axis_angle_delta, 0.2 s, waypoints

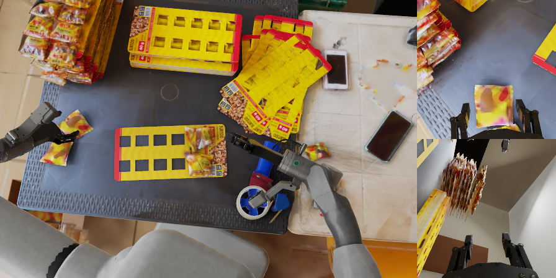R 392 70 195, 2 100 0, -41 1 91, 46. L 258 526 63, 69 -17 -70, -35 -93 -12, 71. Camera 127 7 1142, 24 11 -96, 43 -90 0

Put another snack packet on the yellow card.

right position: 0.0 0.0 0.0; rotation: 0.71 -0.19 -0.68 0.1; gripper: 4.6
left position: 0.4 -0.6 -1.2; rotation: 0.47 -0.88 0.08 0.5; gripper: 7.2
